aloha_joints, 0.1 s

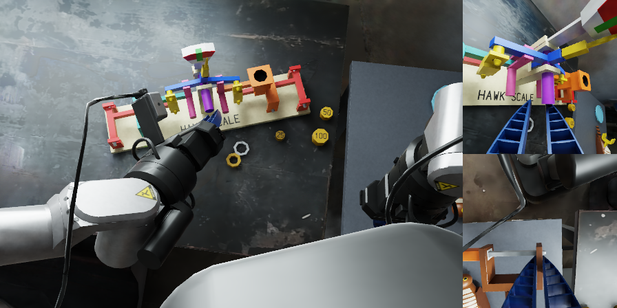R joints -67 -86 94 -130 101 -56 -9, 180 -266 74, -21 8 -97, 36 93 0, 7. L joints -66 45 -96 -109 -11 44 -59, 421 -28 91, 64 -53 -56, -1 -73 69, 20. Camera 126 7 869, 28 -7 -96, -23 -97 0
[-1.147, 0.784, -1.680, -1.898, -0.197, 0.764, -1.024, 0.20, -1.177, -1.508, 1.642, -2.267, 1.761, -0.970, -0.158, 0.07]

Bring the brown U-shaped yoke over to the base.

[-1.177, 0.766, -1.690, -1.896, -0.131, 0.781, -0.920, 0.20, -1.178, -1.508, 1.642, -2.267, 1.760, -0.970, -0.158, 0.00]
